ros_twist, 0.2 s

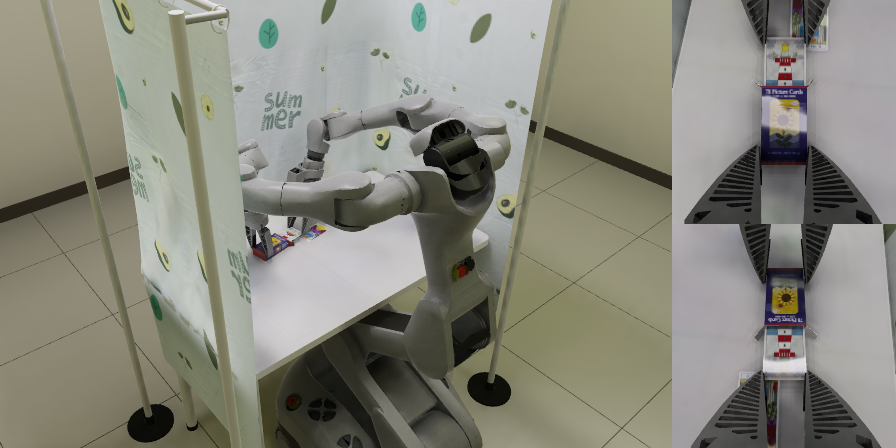R 581 -7 24, -7 38 -92, 99 17 0, 52. L 554 155 30, 2 -14 -99, -98 -17 0, 61. Camera -849 1014 1237, 64 -53 -56, -64 -77 0

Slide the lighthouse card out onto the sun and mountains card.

right_twist: {linear: {x: 0.008, y: -0.051, z: 0.000}, angular: {x: 0.00, y: 0.00, z: 0.00}}
right_gripper: {position: 0.049}
left_twist: {linear: {x: 0.000, y: 0.000, z: 0.000}, angular: {x: 0.00, y: 0.00, z: 0.00}}
left_gripper: {position: 0.059}
